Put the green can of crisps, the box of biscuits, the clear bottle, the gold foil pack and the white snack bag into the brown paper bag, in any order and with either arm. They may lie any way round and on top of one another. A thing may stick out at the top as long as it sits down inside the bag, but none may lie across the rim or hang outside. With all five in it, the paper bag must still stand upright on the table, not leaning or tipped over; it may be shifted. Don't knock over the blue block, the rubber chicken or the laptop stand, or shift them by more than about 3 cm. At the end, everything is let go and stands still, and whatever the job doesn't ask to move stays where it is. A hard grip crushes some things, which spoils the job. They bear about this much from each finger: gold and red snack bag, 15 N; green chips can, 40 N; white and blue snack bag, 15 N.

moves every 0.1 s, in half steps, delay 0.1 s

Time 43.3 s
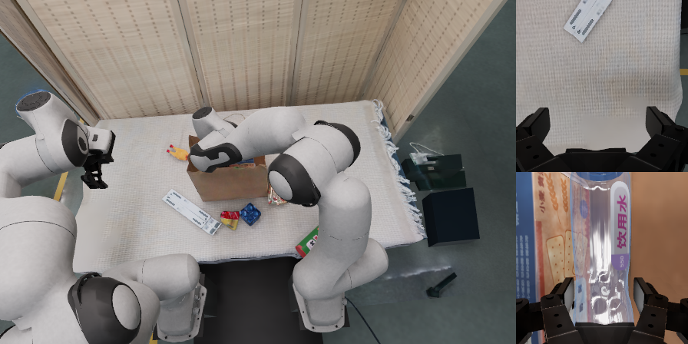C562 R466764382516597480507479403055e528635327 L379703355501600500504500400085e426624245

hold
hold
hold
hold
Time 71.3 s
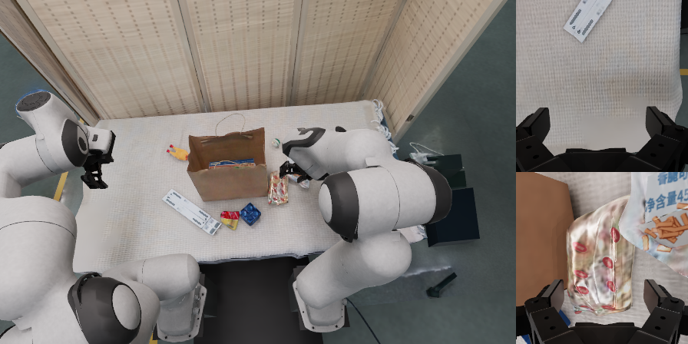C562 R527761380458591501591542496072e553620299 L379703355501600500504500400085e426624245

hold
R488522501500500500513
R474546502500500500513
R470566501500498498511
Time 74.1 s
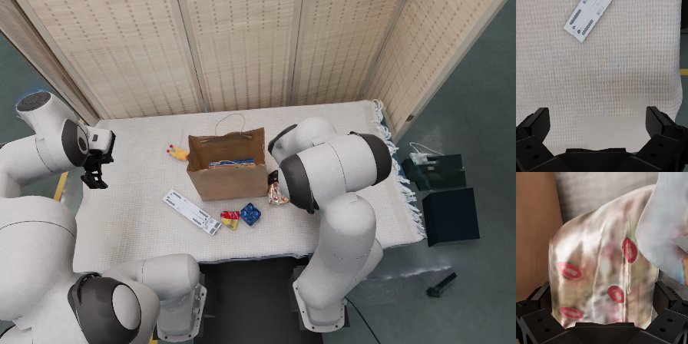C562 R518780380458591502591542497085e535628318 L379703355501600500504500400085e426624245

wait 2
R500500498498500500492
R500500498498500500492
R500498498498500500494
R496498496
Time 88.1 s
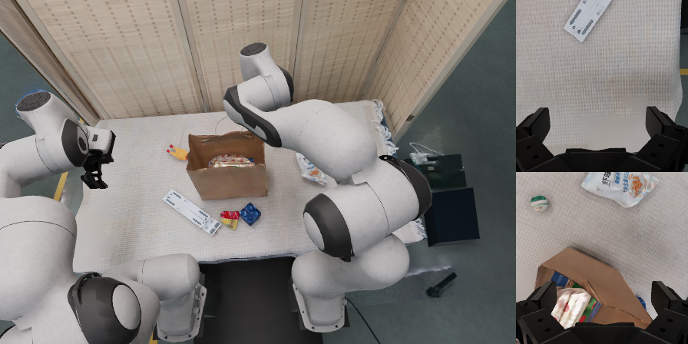C562 R509710397515598492555484418084e545619295 L379703355501600500504500400085e426624245

R584552500487462487500
R572554501487464489500
R566568506489462491500
R561578512489460491500
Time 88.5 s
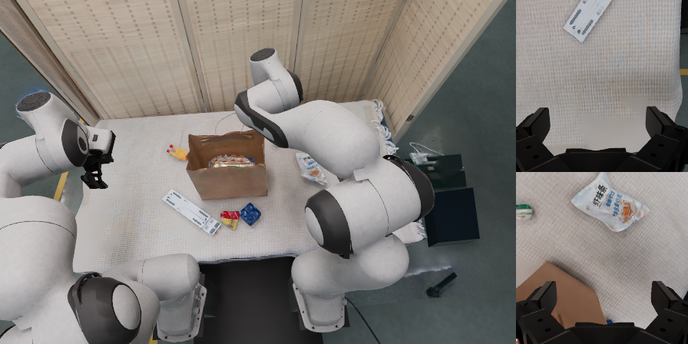C562 R521716398523597490568476431084e545620296 L379703355501600500504500400085e426624245

R555578511489464491500
R551586509489462491500
R549590509489460491500
R543584508489462491500
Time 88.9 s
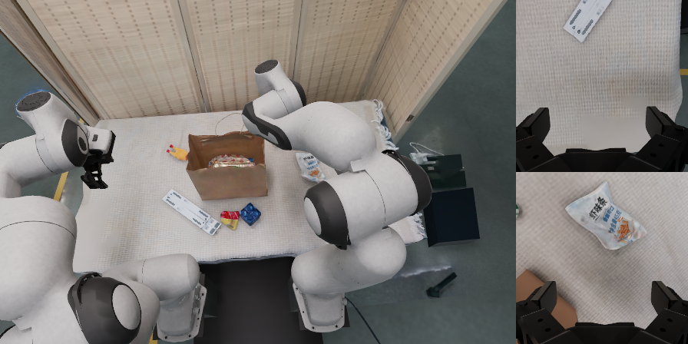C562 R528726399529595490577471444084e545620300 L379703355501600500504500400085e426624245

R544588506489462491500
R545592508489462491500
R543584508489464491500
R546588506489462491500
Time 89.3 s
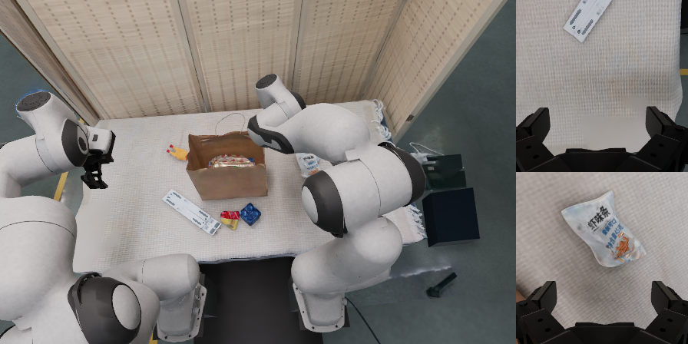C562 R534739400536593492585464461084e545622306 L379703355501600500504500400085e426624245

R544586506489462491500
R540582506489464493500
R530562503490474495500
R526554502492478497500
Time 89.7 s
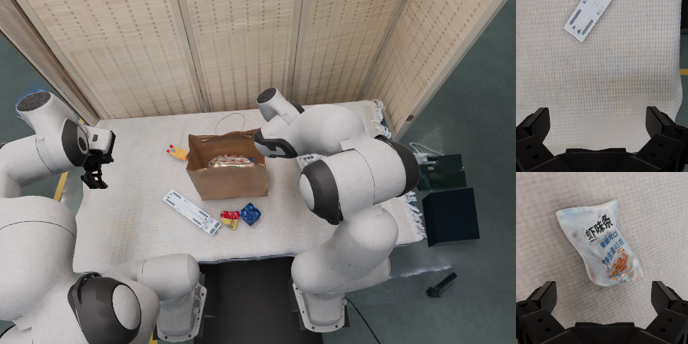C562 R539749401541591494588459475084e545623311 L379703355501600500504500400085e426624245

R526546504492480497500
R526542504492480497500
R524540502494482497500
R520538502494484497500
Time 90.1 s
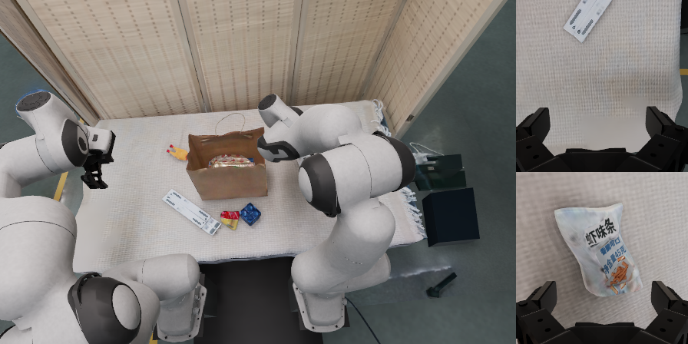C562 R541755402544590495589456485084e545625315 L379703355501600500504500400085e426624245

R518534500494486497500
R516532499494486499500
R516532501494486499500
R518532502496486500500
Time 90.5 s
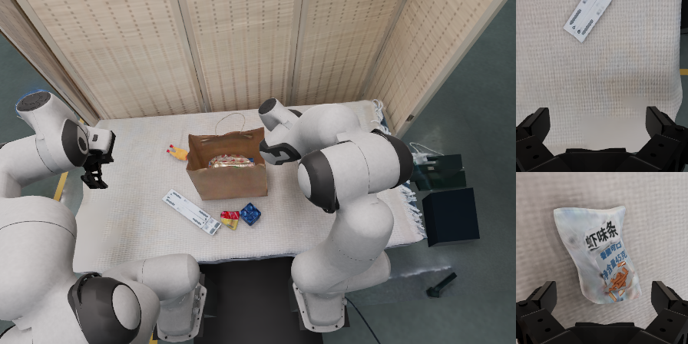C562 R543758402545589496589455490084e545626317 L379703355501600500504500400085e426624245

R516528499496490500500
R514522499496492500500
R512516499496494500500
R510514499496494502500
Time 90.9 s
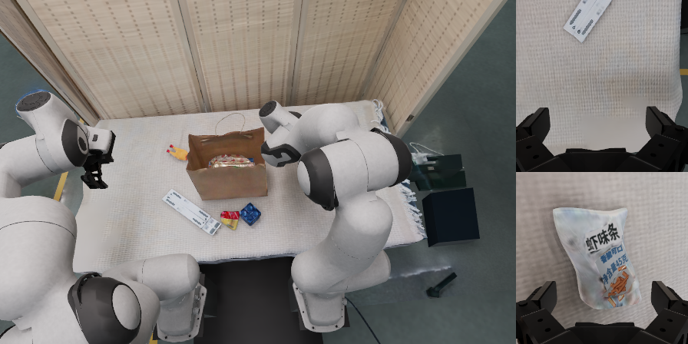C562 R544760402546589497588454492084e545626318 L379703355501600500504500400085e426624245

R510512499496494502500
R510512499498494502500
R508512499
R504510498
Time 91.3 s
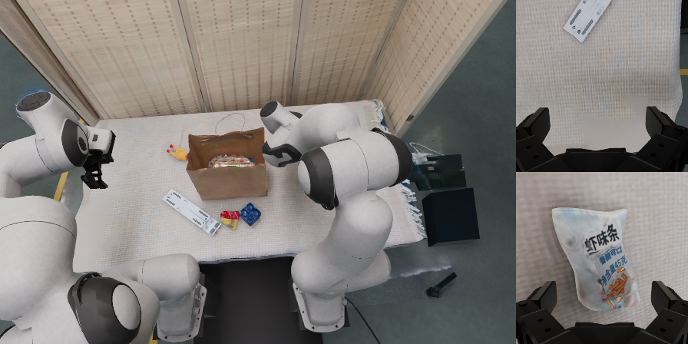C562 R545760402545589497589454494084e545627319 L379703355501600500504500400085e426624245

R500506498
R496502500
R494498499
R496498500
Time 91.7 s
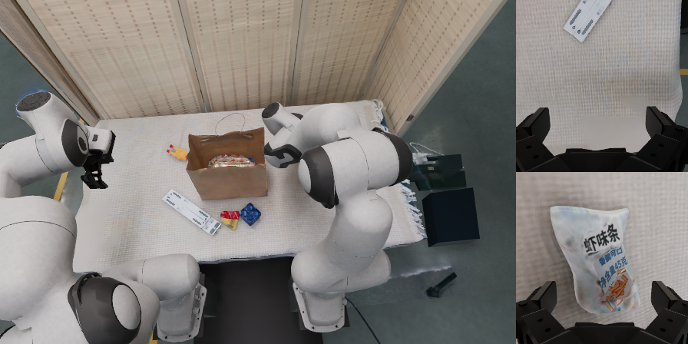C562 R545761402545589497589455495084e545627319 L379703355501600500504500400085e426624245

hold
hold
hold
hold
hold
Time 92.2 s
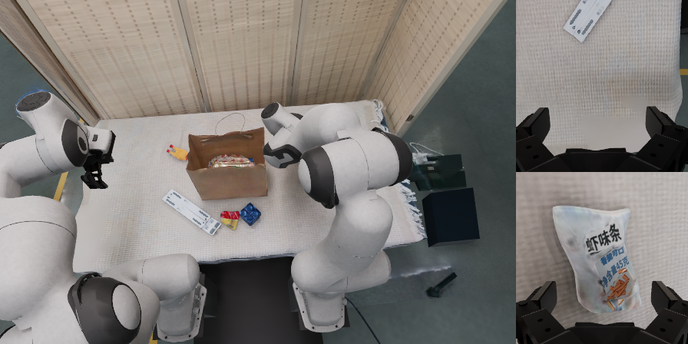C562 R545761402545589497589455495084e545627319 L379703355501600500504500400085e426624245

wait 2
R510516497500486500500
R521536494500472500500
R531558491498474500500
R535570487496482502500
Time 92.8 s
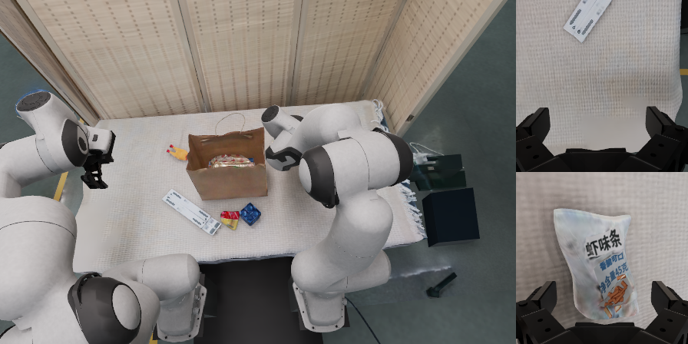C562 R546763403546589502589454501084e546627320 L379703355501600500504500400085e426624245

R535568493496490502500
R524550500
R520542504
R516534505
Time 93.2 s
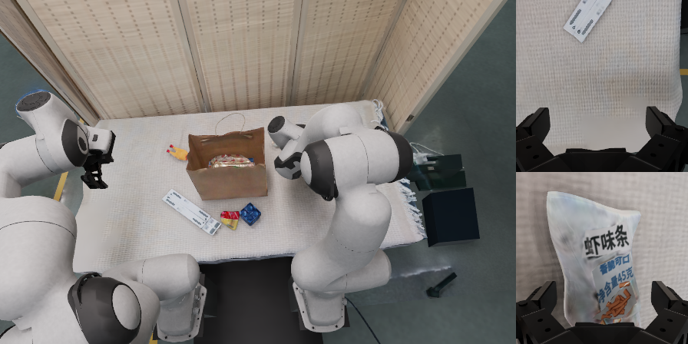C562 R551772401545589503589455508084e547629323 L379703355501600500504500400085e426624245

R515530507
R515530509
R515528509
R513528509
